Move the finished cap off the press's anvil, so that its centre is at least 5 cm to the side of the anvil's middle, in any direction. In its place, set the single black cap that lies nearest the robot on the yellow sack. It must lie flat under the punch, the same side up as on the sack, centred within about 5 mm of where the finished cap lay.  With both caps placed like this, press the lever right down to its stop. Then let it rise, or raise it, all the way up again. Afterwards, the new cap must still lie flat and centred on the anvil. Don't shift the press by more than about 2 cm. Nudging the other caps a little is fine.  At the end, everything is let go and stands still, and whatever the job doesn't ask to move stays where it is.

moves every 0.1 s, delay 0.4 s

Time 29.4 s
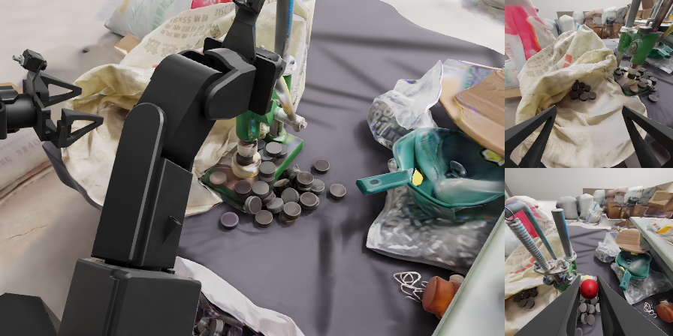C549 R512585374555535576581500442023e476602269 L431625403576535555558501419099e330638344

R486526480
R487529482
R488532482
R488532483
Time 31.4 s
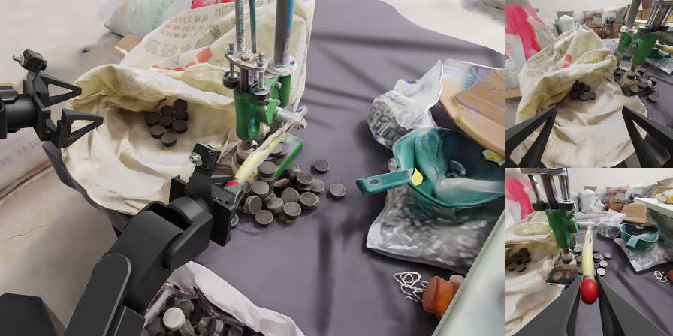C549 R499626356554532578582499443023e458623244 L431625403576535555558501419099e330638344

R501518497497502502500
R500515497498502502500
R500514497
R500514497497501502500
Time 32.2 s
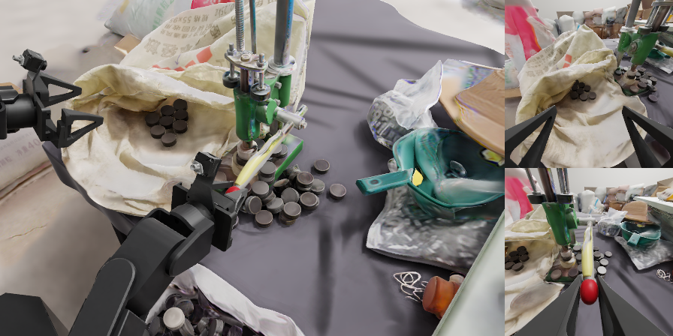C549 R499630356554531578582499443023e457623244 L431625403576535555558501419099e330638344

R501513497498501502500
R501514497497501502500
R501514497497501502500
R501513497498501502500
R501514497497501502500
R501514497497501502500
R500507496497501502500
R500501496497501502500
R499492496
R499484495
R499479496
R498477497
R499476497
R499475498
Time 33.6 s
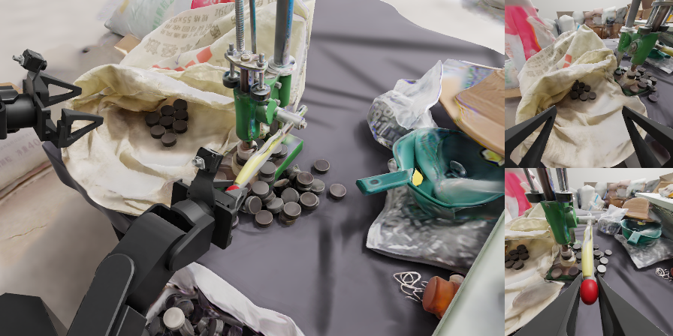C549 R499628356554535576582499443023e458623245 L431625403576535555558501419099e330638344

R500474499
R500473500
R501472502502500498500
R502471503502500498500
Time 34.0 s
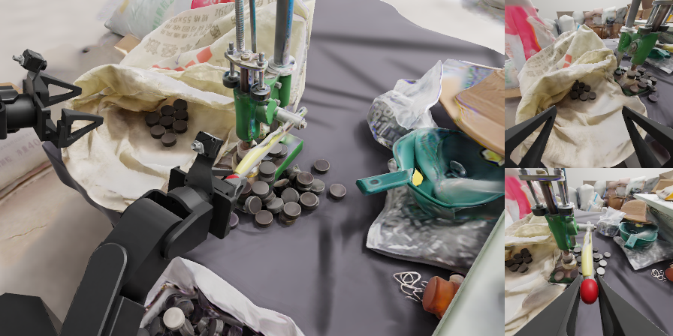C549 R499622356554537576582500442023e460622246 L431625403576535555558501419099e330638344

R505464506
R508456511502500498500
R511450517504500498500e513486526
R514452519503501499500e512485529
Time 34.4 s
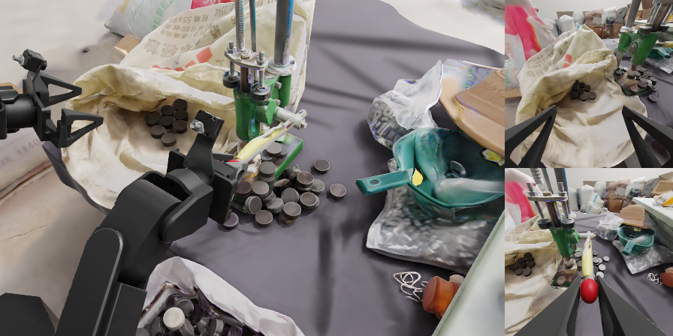C549 R500614357554537576582500442023e463619249 L431625403576535555558501419099e330638344

R515459522
R517461525
R515470522
R512478517
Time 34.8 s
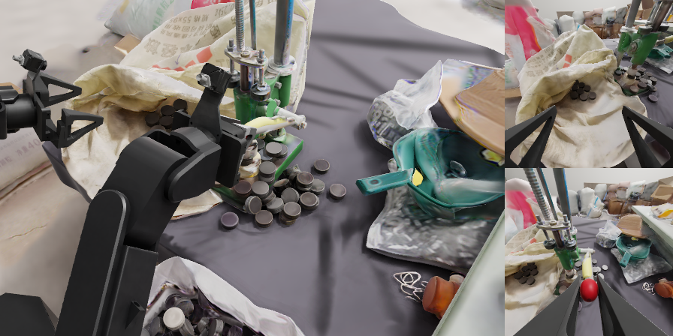C549 R503600362553537576582500443023e468614256 L431625403576535555558501419099e330638344

R506487508
R503492503
R500494500
R500494500
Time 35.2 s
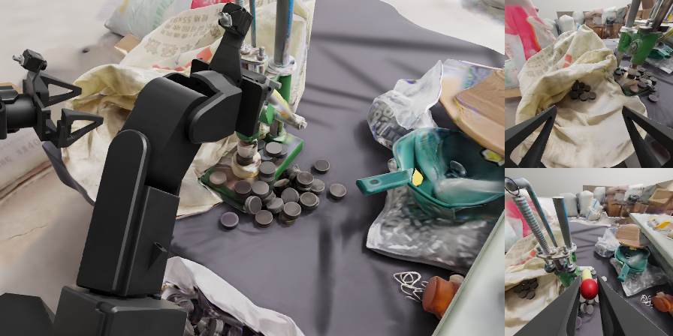C549 R509588370555536576581499442024e473607266 L431625403576535555558501419099e330638344

R500495500
R500495500
R500495500
R500495500
R500495500
R500495500
R500495500
R500495500
R500496500
R500496500
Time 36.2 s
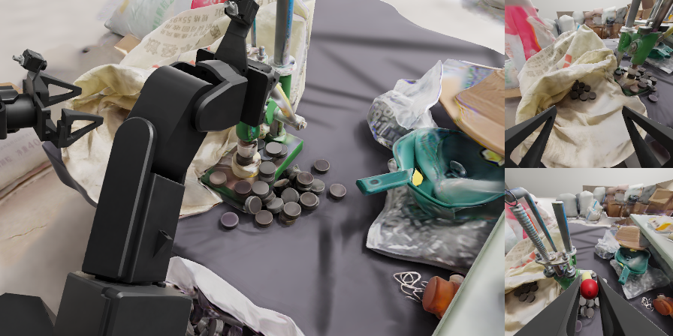C549 R511587372554536575581499442023e474605268 L431625403576535555558501419099e330638344

R500496500
R500496500
R500496500
R500496500501500499522
R500496500501500499522
R499506500498499500513
R500519500497500502500
R501517499497501502500
R500516499497500502500
R499505496
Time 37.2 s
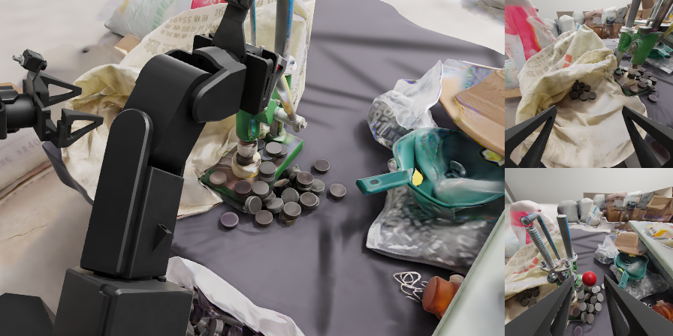C549 R511581372555532577582500442044e474604268 L431625403576535555558501419099e330638344

R496495493
R491477486
R487462480
R491463481502500497500
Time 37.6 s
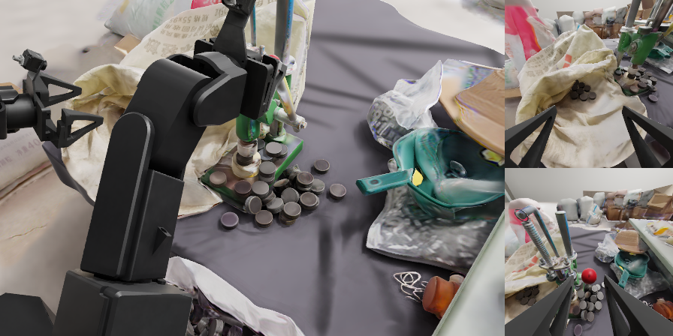C549 R511583372555534577581500442044e474605268 L431625403576535555558501419099e330638344

R496465486503500496500
R500478491503501497500
R503486494502501497500
R504491496
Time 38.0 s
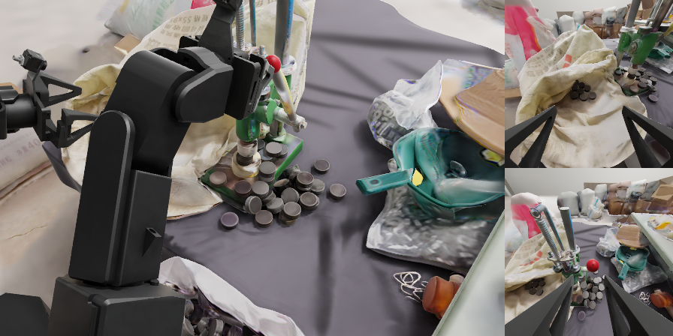C549 R506580367552539576582501443044e475604267 L431625403576535555558501419099e330638344

R504491496
R505491496
R505491496
R503492496
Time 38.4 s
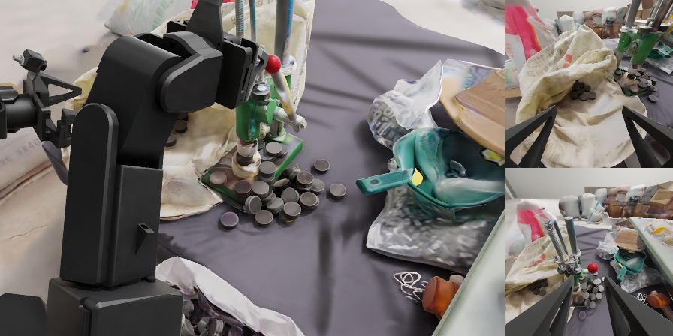C549 R504574366553537577582501443044e476603267 L431625403576535555558501419099e330638344

R501495498
R500498499
hold
hold
hold
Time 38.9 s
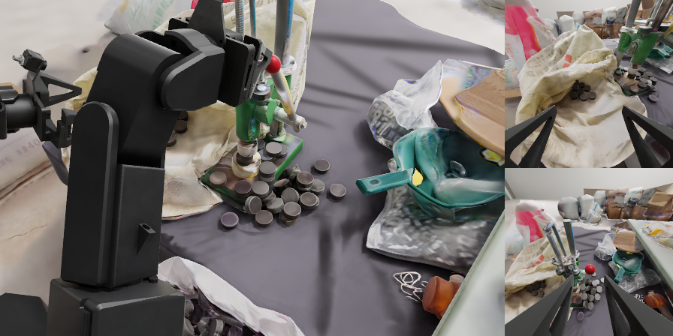C549 R505573365554535577582500442044e477602266 L431625403576535555558501419099e330638344

hold
hold
hold
hold
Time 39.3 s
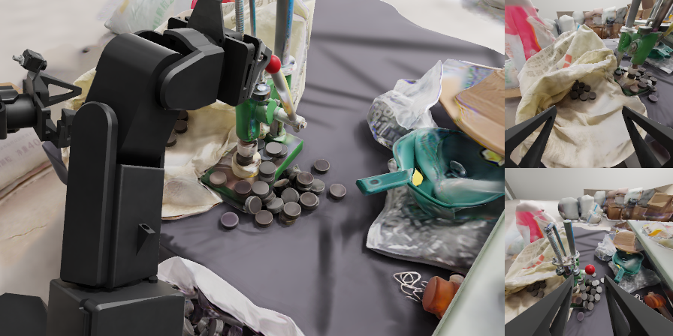C549 R505572365554535577582500442044e477602266 L431625403576535555558501419099e330638344

hold
hold
hold
hold
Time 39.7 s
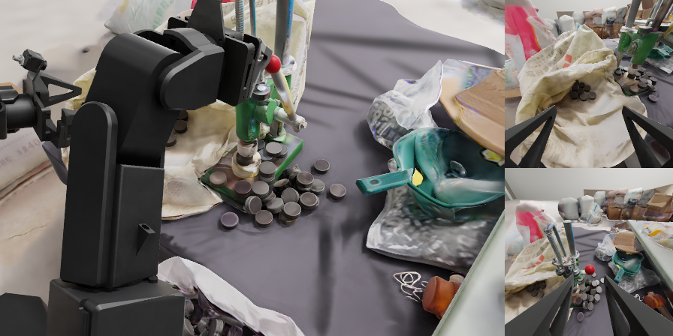C549 R505572365554535577582500442044e477602266 L431625403576535555558501419099e330638344

hold
hold
hold
hold
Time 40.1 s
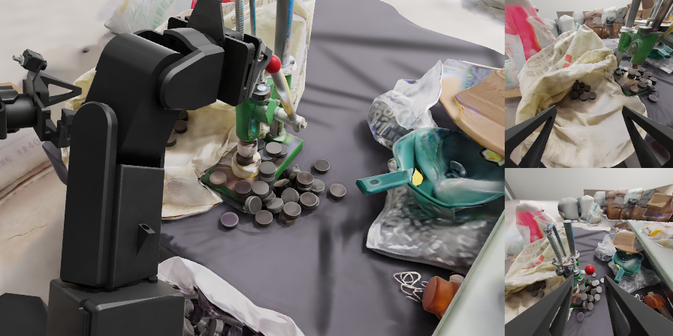C549 R505572365554535577582500442044e477602266 L431625403576535555558501419099e330638344

done
